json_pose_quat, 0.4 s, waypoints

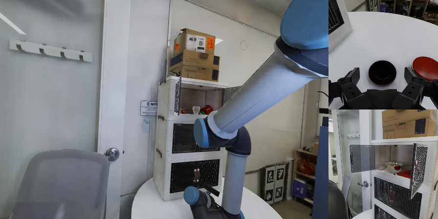R 518 -129 56, 21 -81 -54, -97 -25 0, 80. Camera -68 461 628, 94 -35 -3, -35 -94 6
{"arm": {"position": [0.518, -0.129, 0.056], "rotation": [0.293, 0.695, -0.538, 0.377], "gripper": 0.080}}

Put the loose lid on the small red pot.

{"arm": {"position": [0.526, -0.160, 0.020], "rotation": [0.294, 0.696, -0.538, 0.375]}}
